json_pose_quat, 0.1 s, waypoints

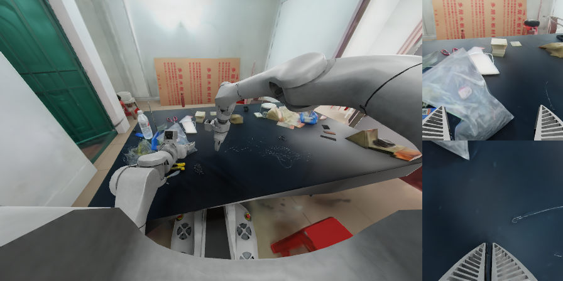R 385 -18 41, 20 6 -98, 90 -40 16, 5. L 299 182 151, 91 -2 -42, -2 -100 0, 119. Base. Camera -234 26 559, 81 0 -59, 0 -100 1
{"right": {"position": [0.385, -0.018, 0.041], "rotation": [0.028, 0.831, 0.547, 0.101], "gripper": 0.005}, "left": {"position": [0.299, 0.182, 0.151], "rotation": [0.006, 0.843, -0.008, 0.537], "gripper": 0.119}, "base": [0.000, 0.000, 0.000]}

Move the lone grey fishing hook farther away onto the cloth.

{"right": {"position": [0.398, -0.016, 0.039], "rotation": [0.030, 0.828, 0.549, 0.109], "gripper": 0.000}, "left": {"position": [0.299, 0.182, 0.150]}}
